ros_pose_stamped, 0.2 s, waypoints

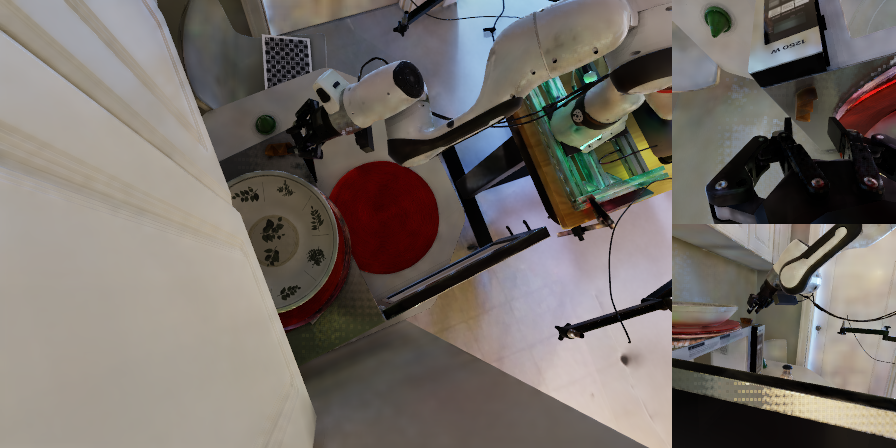R 823 -161 368, 66 -20 -72, 28 96 0, 44. Camera 842 193 1249, -5 -14 -99, -94 35 0
pose: {position: {x: 0.8226, y: -0.1610, z: 0.3683}, orientation: {x: 0.130, y: 0.919, z: -0.054, w: 0.369}}
gripper: {position: 0.0442}

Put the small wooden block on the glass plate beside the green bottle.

pose: {position: {x: 0.8459, y: -0.1673, z: 0.3366}, orientation: {x: 0.132, y: 0.919, z: -0.053, w: 0.367}}
gripper: {position: 0.0443}
